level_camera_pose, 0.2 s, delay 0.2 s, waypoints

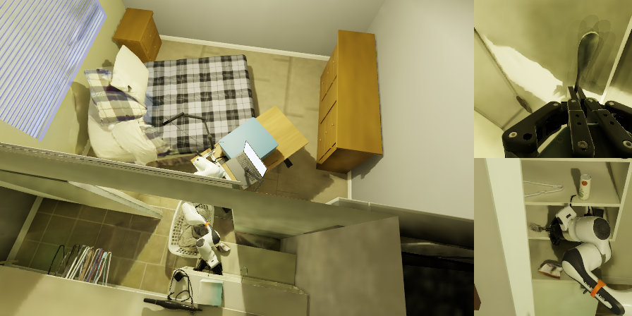R -111 1925 -203, 43 58 -69, 24 67 70, 5. Camera 2770, 0 93 36, 100 0 0
R472981199543558431524567570005

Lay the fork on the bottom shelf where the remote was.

R472979199544557431524567570000
